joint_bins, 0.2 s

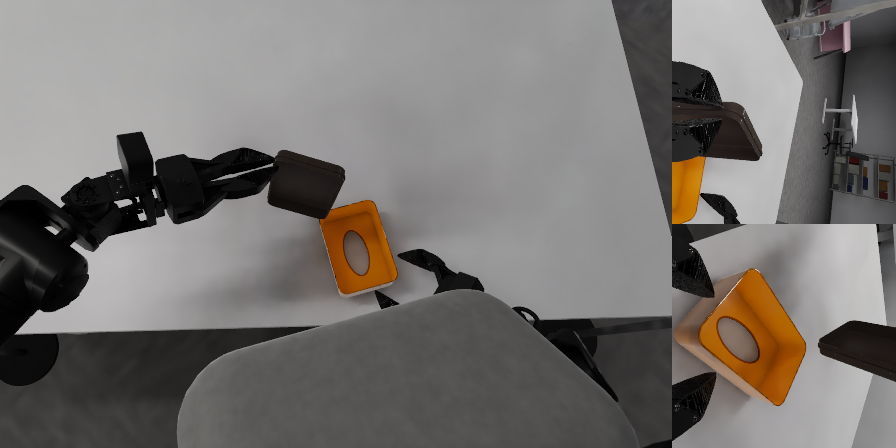R joints 32 -23 8 -119 7 13 38, 302 -86 50, 50 68 -53, 82 -58 3, 76. L joints -7 64 -25 -116 47 10 -32, 439 110 245, 39 -87 -32, -91 -41 0, 10. Camera 145 15 885, 29 -1 -96, -3 -100 0

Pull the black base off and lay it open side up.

128 128 128 128 128 128 128 209 113 121 135 143 166 179 120 0
